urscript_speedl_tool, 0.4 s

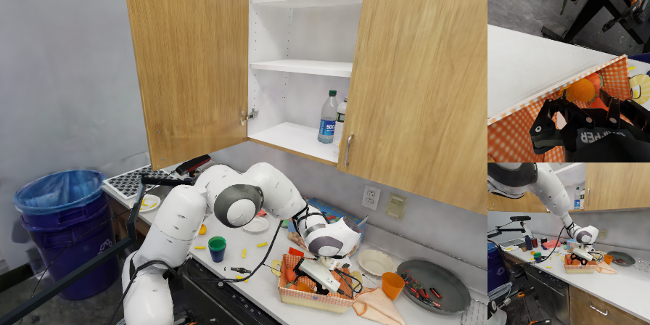R 230 877 764, -34 93 9, -77 -33 54, 80. Camera 938, 0 42 91, 100 0 0

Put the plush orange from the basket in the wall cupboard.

speedl(in_tool([-0.002, -0.007, 0.019, 0.00, 0.00, 0.00]), a=5)
rq_move(21)
